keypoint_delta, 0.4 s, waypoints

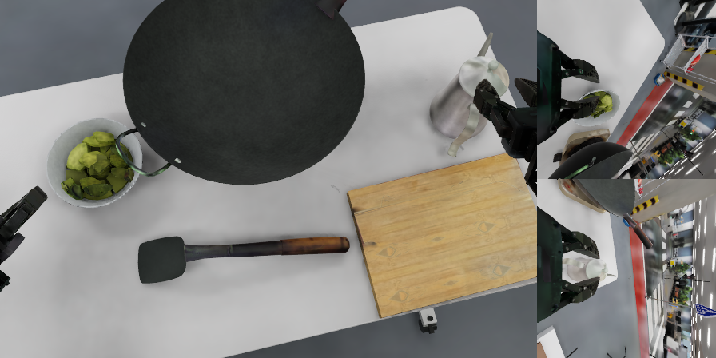R 369 779 440, -3 52 85, 100 0 3, 47. L -400 895 287, 7 66 75, 78 -51 38, 35. Camera 998, 0 94 34, 100 0 0

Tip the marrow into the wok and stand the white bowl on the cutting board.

R505493482488494501497494506 L500500500504498502497502499
